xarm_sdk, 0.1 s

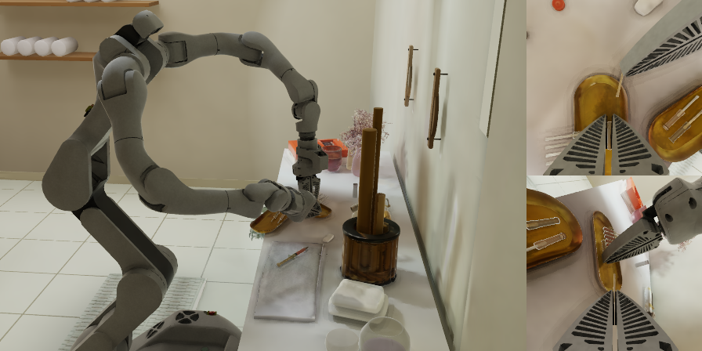R 543 76 41, 41 78 -47, 53 22 82, 2. L 517 163 21, 6 -8 -99, -81 -59 0, 7. Camera 552 -1767 836, -10 93 -34, 99 10 0
right.set_servo_cartesian([542.6, 75.8, 41.1, 119.8, -18.9, 141.9])
right.set_gripper_position(16)
left.set_servo_cartesian([516.9, 163.2, 21.0, -179.8, -5.9, -53.7])
left.set_gripper_position(49)

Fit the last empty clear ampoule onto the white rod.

right.set_servo_cartesian([542.8, 75.7, 41.1, 119.8, -18.9, 141.9])
right.set_gripper_position(0)
left.set_servo_cartesian([516.4, 161.6, 20.1, -180.0, -6.0, -53.5])
left.set_gripper_position(7)
